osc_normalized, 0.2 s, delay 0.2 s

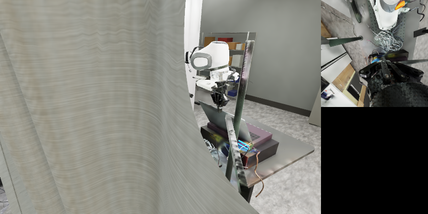R -265 88 361, -11 7 -99, -18 -98 -5, 0. Camera 404 704 728, -42 -83 -38, -89 45 0

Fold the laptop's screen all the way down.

[-0.013, -0.021, -0.035, -0.012, -0.006, 0.026, 1.00]
